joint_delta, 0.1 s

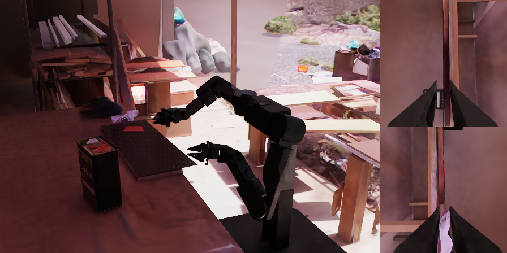R joints -85 92 125 -79 -10 -39 -42, 504 -562 20, 90 44 0, 0 0 100, 19. L joints 20 -7 -56 128 -62 -41 -46, 464 -76 19, 89 -46 1, 0 0 -100, 24. Torso joints 180. Base. Camera 1079 1630 808, -32 -88 -34, -94 34 0

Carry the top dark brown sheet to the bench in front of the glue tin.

R500496500500500500504499 L505503500494500500501499 B500500500
